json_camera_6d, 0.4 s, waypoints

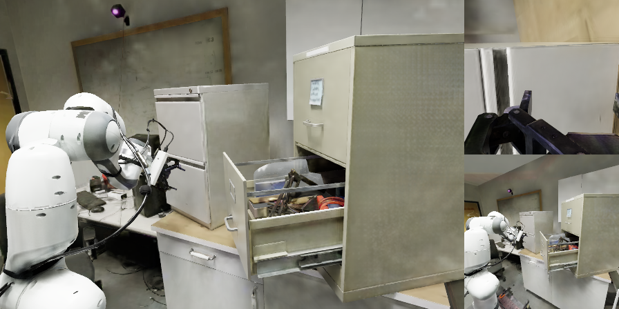R -230 112 1200, 70 39 60, -38 91 -15, 83. Camera 662, -6 -97 -24
{"arm": {"position": [-0.230, 0.112, 1.200], "rotation": [0.610, 0.124, -0.782, -0.379, 0.913, -0.151], "gripper": 0.083}}

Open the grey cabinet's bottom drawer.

{"arm": {"position": [-0.223, 0.101, 1.224], "rotation": [0.651, 0.123, -0.749, -0.327, 0.936, -0.131], "gripper": 0.083}}
